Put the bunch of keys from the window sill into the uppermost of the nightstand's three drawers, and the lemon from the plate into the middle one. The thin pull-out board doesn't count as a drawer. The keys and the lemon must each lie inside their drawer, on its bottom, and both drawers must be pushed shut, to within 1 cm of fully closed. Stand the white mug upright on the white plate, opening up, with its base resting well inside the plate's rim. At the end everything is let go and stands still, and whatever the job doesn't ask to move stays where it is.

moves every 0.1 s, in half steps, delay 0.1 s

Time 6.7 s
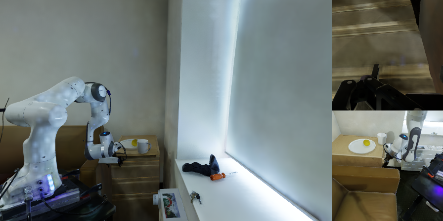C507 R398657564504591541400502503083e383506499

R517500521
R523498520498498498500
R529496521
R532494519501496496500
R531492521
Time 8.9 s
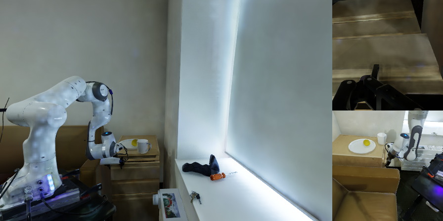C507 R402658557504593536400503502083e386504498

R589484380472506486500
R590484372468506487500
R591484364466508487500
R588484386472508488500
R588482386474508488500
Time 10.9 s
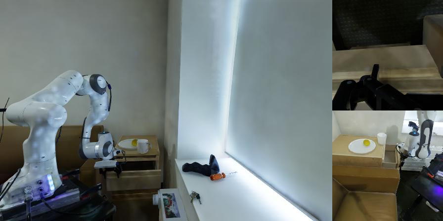C507 R406658522507599513400507502083e386494494

R579482470494506489500
R579482470494506489500
R579482470494506489500
R579482470494506489500
R579482470494506489500
R549484469491506495500
R519488470490504500500
R488492470487504508500
R484492469487504508500
R479444477491504509500
R480394483493502507500
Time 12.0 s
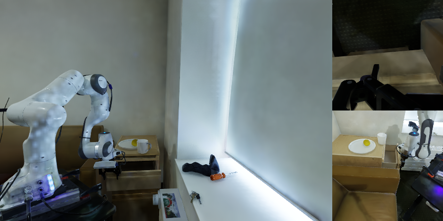C507 R405659520505599510400504504083e388491491

R489348478493500505500
R501318468493500503500
R504350460494500501500
R529364431495498495500
R546380410496496489500
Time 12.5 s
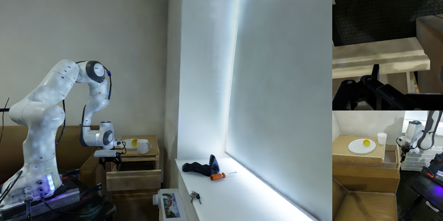C507 R406639521503599510400503505083e390475480

R557402401496496489500
R561416402496498489500
R558428410497498491500
R537444431497498493500
R540454435496498497483
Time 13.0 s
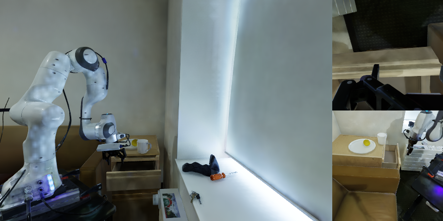C507 R420625508510599510401510504083e390463466

R546458436496498499483
R559460428496498501486
R550464439496498501495
R552464437
R552466439495496503500
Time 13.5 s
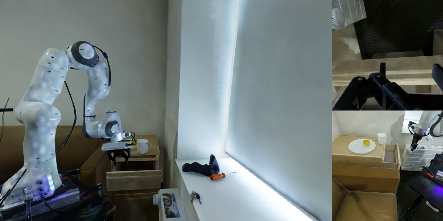C507 R430621500511599510401510504065e394460458

R556466436495496503500
R549468445496496501500
R557468442494498501500
R559470444494498501500
R568468441494498501500
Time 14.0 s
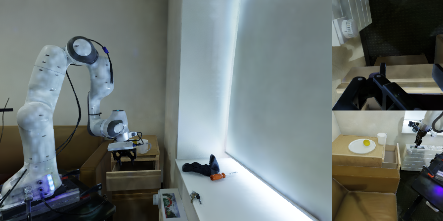C507 R441618490508599510400508502065e401458444

R556472450494498501500
R556474448494498501500
R559474446492498501500
R566472441491498503500
R552476451494500501500
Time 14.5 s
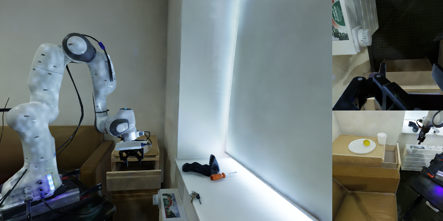C507 R454615481507599509400507500065e403457436

R556474450493500503500
R557474446493498503500
R566474441493498503500
R554476451493498503500
R554478450493500503500
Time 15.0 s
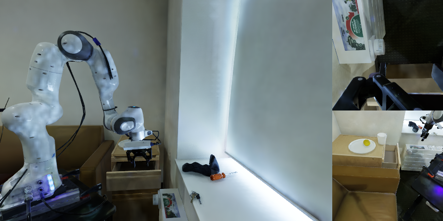C507 R467611472507599507400507500065e404457430

R556480452493500505500
R565478447495498505500
R553484457495498505500
R555486456495498505500
R557488456495500505500
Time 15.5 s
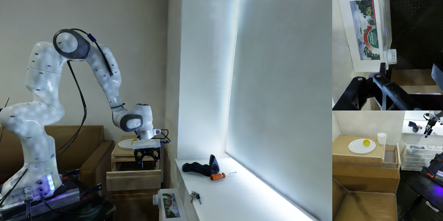C507 R478607464507600505400507499065e405457426

R566488451497500506500e523514469
R555490460497500506500e522514473
R557492456497500506500
R562492453497498508500
R570488450495498507500
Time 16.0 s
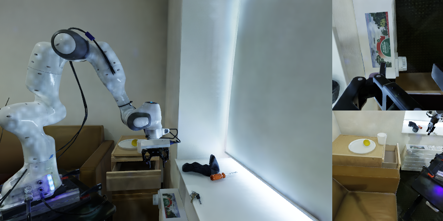C507 R489605456506600505400506498065e408459422

R557490458495498505500
R559490458497498506500
R561492455497498506500
R571490448495498507500
R557492456495500507500
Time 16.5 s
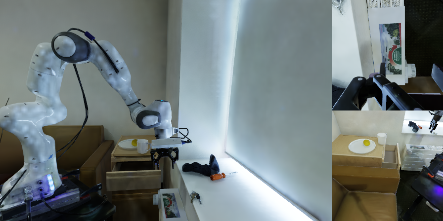C507 R500602448505600504400505497065e412462419

R562496453495500507500
R564500449495498505500
R572502440495498505500
R558504448495498505500
R559514446495500505500
